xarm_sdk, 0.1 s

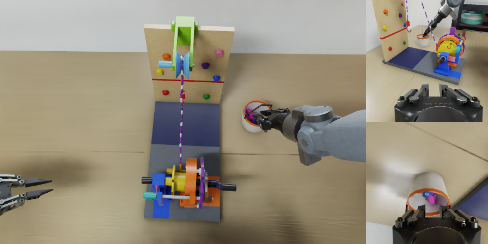R 594 -230 77, 58 25 -77, -40 92 0, 27. L 343 331 178, 30 -84 -46, -94 -35 3, 21. Camera 152 1 913, 45 0 -90, 0 -100 0
right.set_servo_cartesian([594.1, -230.3, 77.2, -179.8, 39.6, -156.3])
right.set_gripper_position(221)
left.set_servo_cartesian([343.3, 331.0, 178.0, 176.7, -62.7, -66.9])
left.set_gripper_position(174)

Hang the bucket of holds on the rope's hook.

right.set_servo_cartesian([567.8, -242.4, 110.3, -181.0, 39.5, -158.1])
left.set_servo_cartesian([343.1, 331.2, 177.7, 176.8, -62.6, -67.0])
left.set_gripper_position(163)
